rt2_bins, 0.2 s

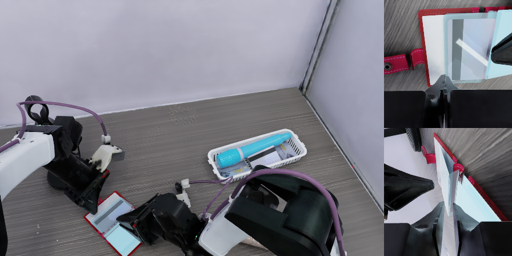R 344 87 25, 69 58 -44, -34 -28 -90, 10. L 389 157 32, -3 -39 -92, -78 -57 27, 0. Camera -41 5 741, 67 -14 -73, -20 -98 1

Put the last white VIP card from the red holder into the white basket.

0 129 128 128 128 128 128 222 128 128 128 128 128 128 255
